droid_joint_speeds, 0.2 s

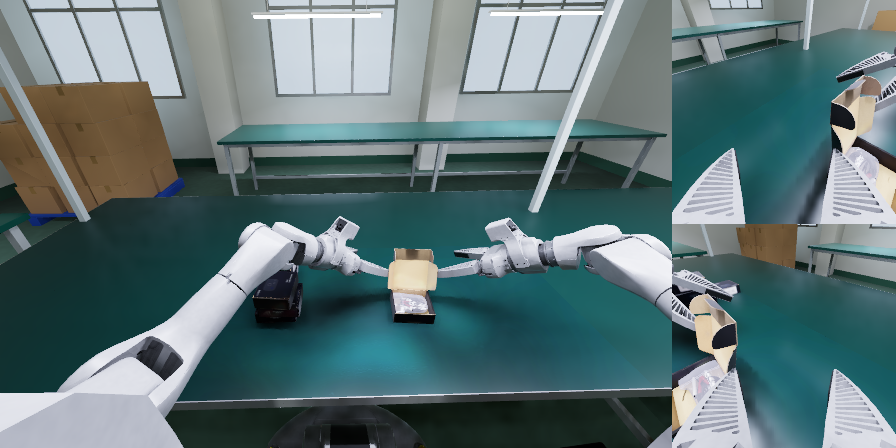R joints -69 -51 -9 -79 24 -24 54, 394 -304 96, 59 58 -56, 70 -71 0, 119. L joints 58 17 31 -96 -14 52 -26, 405 -76 97, 54 -63 -57, -76 -65 -1, 119. Base. Camera -238 24 599, 87 0 -50, -1 -100 -1

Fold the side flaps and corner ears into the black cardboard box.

[-0.28, -0.06, 0.13, -0.43, 0.09, -0.22, -0.17, 0.00, 0.10, -0.04, 0.00, -0.23, 0.00, 0.18, 0.12, 0.01, 0.000, 0.000, 0.00]
